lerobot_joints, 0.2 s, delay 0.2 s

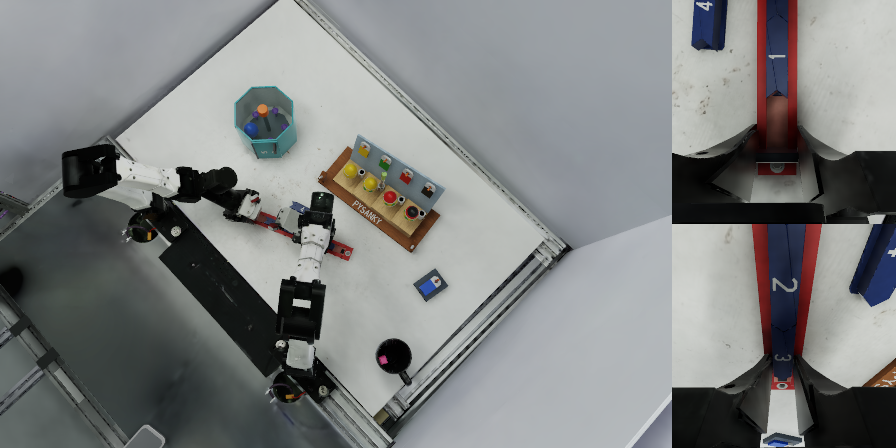R joints 38 111 74 -51 -9 -76, 279 -96 29, -6 16 -99, 91 41 1, 19. L joints -35 74 16 14 23 20, 193 100 20, 31 -70 -64, -92 -40 0, 40. Camera 116 -321 1487, 15 16 -98, 72 -70 0
{"right_j1.pos": 37.6, "right_j2.pos": 110.8, "right_j3.pos": 74.1, "right_j4.pos": -51.4, "right_j5.pos": -8.8, "right_j6.pos": -75.8, "right_grip.pos": 21, "left_j1.pos": -35.4, "left_j2.pos": 74.2, "left_j3.pos": 16.3, "left_j4.pos": 14.1, "left_j5.pos": 23.3, "left_j6.pos": 20.1, "left_grip.pos": 45}

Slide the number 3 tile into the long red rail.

{"right_j1.pos": 37.4, "right_j2.pos": 111.5, "right_j3.pos": 76.0, "right_j4.pos": -52.8, "right_j5.pos": -9.4, "right_j6.pos": -75.7, "right_grip.pos": 0, "left_j1.pos": -35.4, "left_j2.pos": 74.2, "left_j3.pos": 16.3, "left_j4.pos": 14.1, "left_j5.pos": 23.3, "left_j6.pos": 20.1, "left_grip.pos": 0}
